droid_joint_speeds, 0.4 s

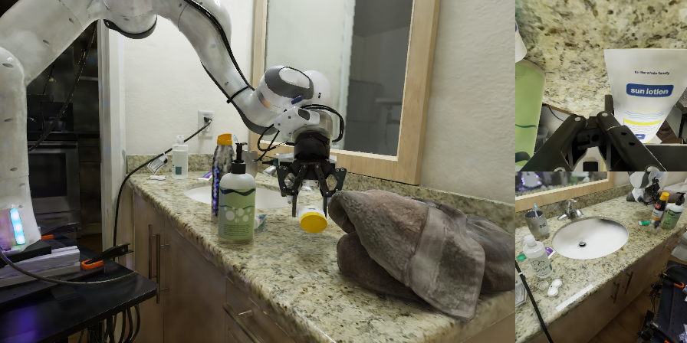R joints -15 40 -37 -101 -19 122 118, 537 328 58, 30 -55 -78, 89 45 3, 52. Camera 813 -222 220, -58 80 -14, 80 59 4

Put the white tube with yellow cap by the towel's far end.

[0.00, 0.00, 0.00, 0.00, 0.00, 0.00, 0.00, 0.86]
